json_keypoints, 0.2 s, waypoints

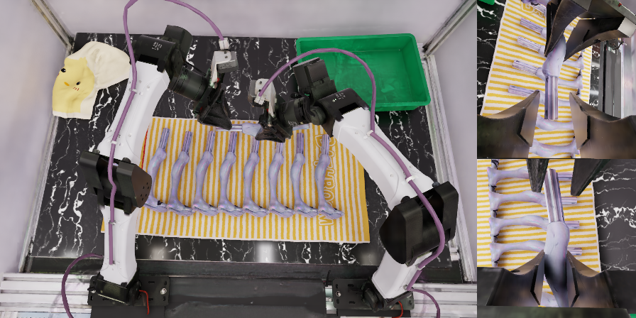R 378 -12 158, 2 81 -59, 99 -9 -9, 27. L 395 64 195, -19 -85 -48, -86 -10 50, 43. Camera 63 40 911, 31 0 -95, 1 -100 1
{"right": {"points": [376.0, -109.1, 228.7, 355.4, -10.0, 160.3, 401.5, -14.3, 155.9]}, "left": {"points": [416.9, 166.8, 253.3, 367.5, 61.1, 211.0, 421.7, 67.4, 179.2]}}

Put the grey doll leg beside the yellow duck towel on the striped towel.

{"right": {"points": [375.2, -112.2, 233.6, 368.2, -14.1, 164.1, 388.0, -16.3, 161.9]}, "left": {"points": [421.1, 201.0, 272.0, 381.1, 90.2, 232.5, 436.3, 100.2, 201.0]}}
